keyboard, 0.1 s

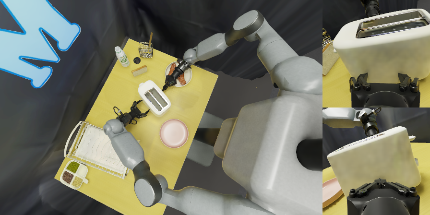R 6 870 250, -63 23 -74, -68 31 67, 0. L -110 872 150, 53 63 57, 62 18 -76, 79. Camera 953, 0 99 15, 100 0 0

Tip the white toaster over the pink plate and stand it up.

R> r3 L> d1 r2 s1
